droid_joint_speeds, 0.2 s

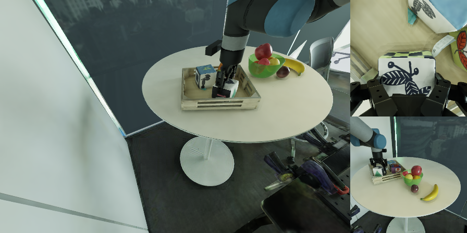R joints -178 -68 106 -128 -90 -22, 564 151 60, 0 0 -100, 41 -91 0, 67. Camera 218 511 379, 66 -24 -72, -42 -90 -9

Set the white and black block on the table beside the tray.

[0.01, -0.01, -0.01, 0.02, 0.00, 0.01, 0.69]
